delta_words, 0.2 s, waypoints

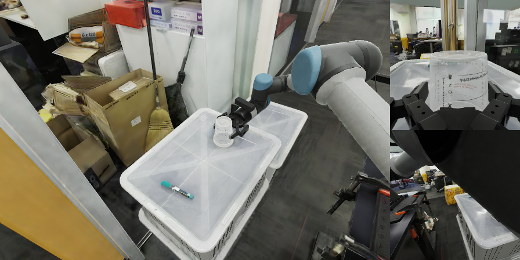R 78 645 657, -74 5 -67, -67 0 74, 85. Camera 702, -4 69 72, 100 6 0

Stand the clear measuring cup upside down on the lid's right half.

R right 19 up 20 away 15 tipright 1 open 1
